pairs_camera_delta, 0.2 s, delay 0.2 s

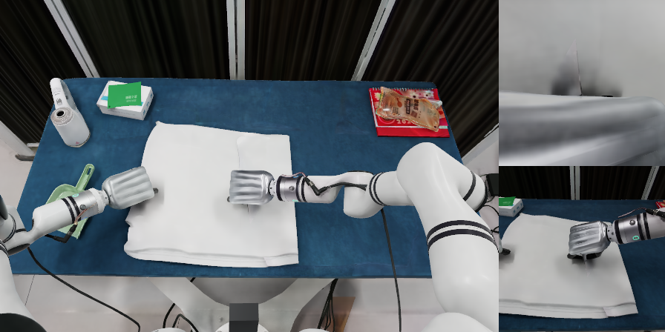R -5 81 904, -1 48 88, -100 1 -1, 9, tips -18 98 106, -36 111 135, -42 82 97, -58 80 90, -63 82 58. L -288 71 910, -10 25 96, 95 -27 16, 9, tips 5 95 113, 22 106 139, 29 82 92, 42 78 76, 60 72 74. Camera 842, 1 -48 -88

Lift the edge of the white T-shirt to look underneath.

R: position x=+0 y=+1 z=+0 rotation rx=-0.1 ry=+0.0 rz=+0.0 grip=-9 | L: position x=-1 y=+1 z=+0 rotation rx=-0.1 ry=-0.2 rz=+0.0 grip=-9 thumb thumb_x=+0 thumb_y=+0 thumb_z=+0
